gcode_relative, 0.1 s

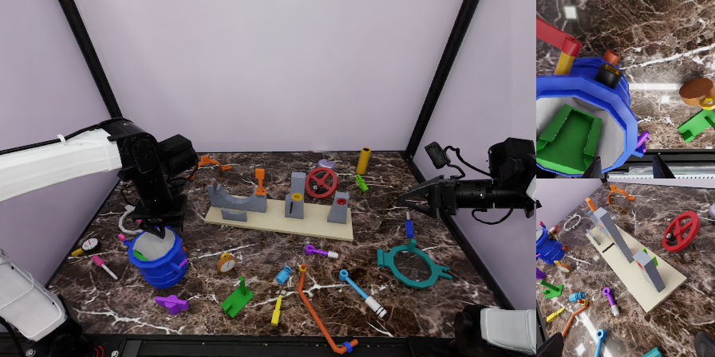R 263 -329 214, 45 76 -46, 68 -63 -38, 95. L 204 216 152, -3 -2 -100, 4 -100 2, 40. Camera -173 -25 634, 76 3 -65, 2 -100 -2

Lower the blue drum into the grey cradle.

T2 G91 G1 X0.7 Y-0.7 Z-0.7 A0.1 B-0.8 C0.0 S39.1
